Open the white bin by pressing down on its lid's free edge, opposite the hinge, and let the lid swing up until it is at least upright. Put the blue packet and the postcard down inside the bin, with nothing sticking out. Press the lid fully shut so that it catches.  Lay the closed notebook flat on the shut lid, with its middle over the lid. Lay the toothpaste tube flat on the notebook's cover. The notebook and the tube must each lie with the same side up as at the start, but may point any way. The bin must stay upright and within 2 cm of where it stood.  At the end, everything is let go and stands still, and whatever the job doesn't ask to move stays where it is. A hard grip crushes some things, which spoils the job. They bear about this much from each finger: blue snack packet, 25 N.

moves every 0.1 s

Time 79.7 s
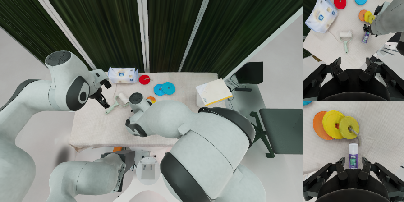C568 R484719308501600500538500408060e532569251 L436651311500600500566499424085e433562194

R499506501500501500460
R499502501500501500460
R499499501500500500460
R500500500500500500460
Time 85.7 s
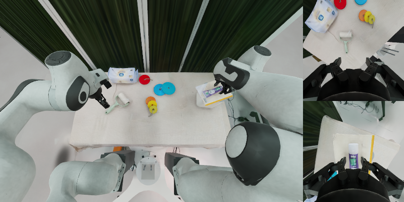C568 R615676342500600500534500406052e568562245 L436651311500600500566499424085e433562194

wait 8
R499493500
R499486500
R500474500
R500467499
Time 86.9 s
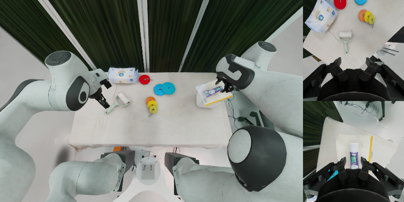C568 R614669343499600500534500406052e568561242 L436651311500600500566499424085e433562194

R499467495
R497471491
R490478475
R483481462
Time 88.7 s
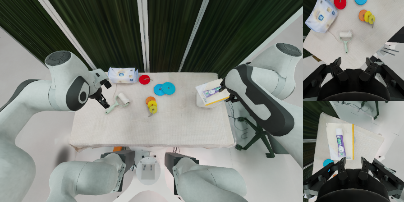C568 R605652320500600500533500406052e571558209 L436651311500600500566499424085e433562194

hold
hold
hold
hold
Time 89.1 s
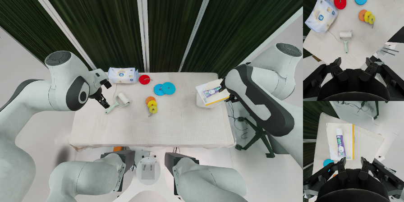C568 R605652320500600500533500406052e571558209 L436651311500600500566499424085e433562194

hold
hold
hold
hold
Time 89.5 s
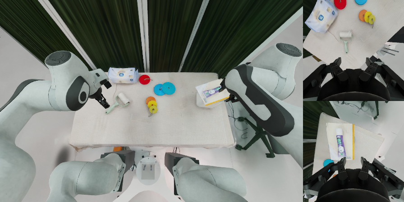C568 R605652320500600500533500406052e571558209 L436651311500600500566499424085e433562194

done
